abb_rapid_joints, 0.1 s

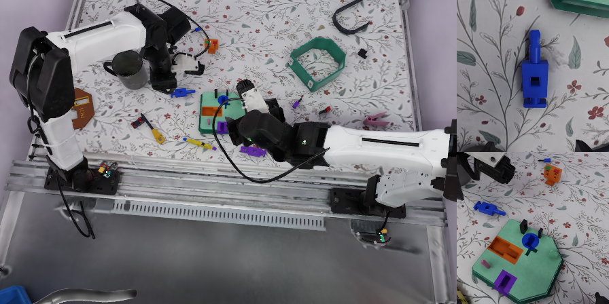R joints 77 86 54 -13 34 30, 179 -40 158, 69 44 -58, 54 -84 1, 93. L joints -35 112 86 -64 1 43, 297 188 73, 0 0 -100, -98 -20 0, 56. Camera -154 -21 854, 31 2 -95, 8 -100 1
T_ROB_R: MoveAbsJ [76.7,86.1,54.2,-13.5,34.4,29.6], vmax, fine, tool0;
T_ROB_R: g_MoveTo 93.2;
T_ROB_L: MoveAbsJ [-34.8,111.9,85.6,-63.7,0.7,42.6], vmax, fine, tool0;
T_ROB_L: g_MoveTo 56.0;

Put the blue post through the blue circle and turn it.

T_ROB_L: MoveAbsJ [-34.7,112.9,82.7,-60.0,0.7,42.4], vmax, fine, tool0;
T_ROB_L: g_MoveTo 56.9;
